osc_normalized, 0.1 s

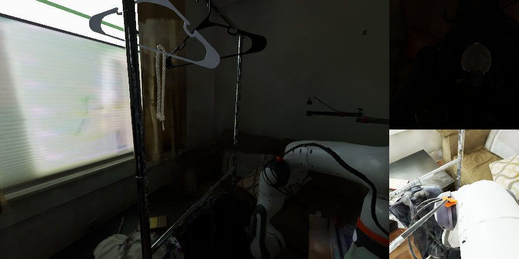R 380 -216 -131, 6 -3 -100, -19 98 -4, 30. Camera 198 589 824, 59 -79 -19, -80 -60 0

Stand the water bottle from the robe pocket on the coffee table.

[0.003, 0.001, 0.065, 0.000, 0.000, 0.000, 0.99]
